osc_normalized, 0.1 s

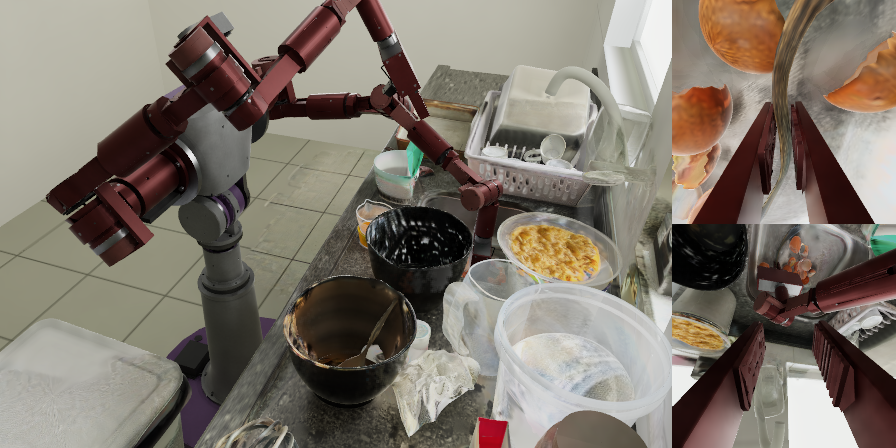R 499 86 525, 46 18 -87, -36 93 0, 31. L 676 113 27, 1 -13 -99, 8 -99 13, 9. Camera 699 -1010 975, -28 78 -56, 94 34 0

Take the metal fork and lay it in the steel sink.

[0.000, 0.000, 0.000, 0.000, 0.000, 0.000, 0.33, 0.006, -0.003, 0.006, 0.001, -0.003, -0.007, 0.48]
